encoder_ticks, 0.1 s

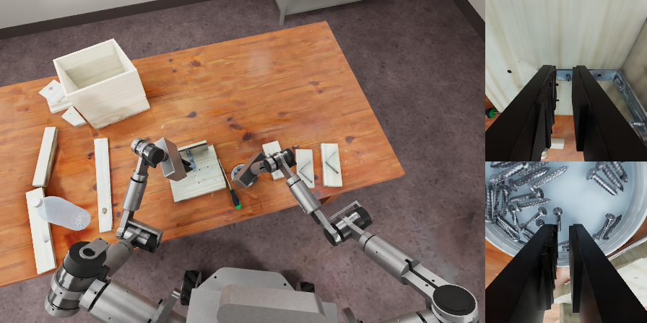R joints -28 107 88 -45 10 67 156, 474 92 22, 21 34 -91, -85 53 1, 9. L joints 39 93 -100 -89 -20 107 -143, 463 301 60, 16 -33 -93, 89 47 -1, 13. Camera 52 52 1172, 38 3 -92, 10 -100 1
1727,3267,3052,1540,2163,2806,3828,9,2494,3106,908,1039,1824,3266,422,13

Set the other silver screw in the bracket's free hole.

1723,3267,3049,1537,2162,2799,3828,7,2494,3106,908,1039,1824,3266,422,11
